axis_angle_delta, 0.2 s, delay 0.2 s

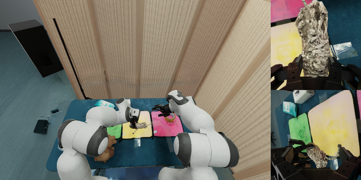R 515 -191 244, 18 69 -70, -16 -68 -72, 85. L 464 -28 131, -9 -37 -92, -97 24 0, 42. Camera -96 10 1159, 69 -3 -72, -3 -100 2

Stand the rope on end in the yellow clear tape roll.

right position: -2.3 2.8 1.1; rotation: 0.97 -0.08 -0.22 4.8; gripper: 8.5
left position: 3.6 -0.9 2.0; rotation: -0.96 0.26 -0.08 11.8; gripper: 0.2
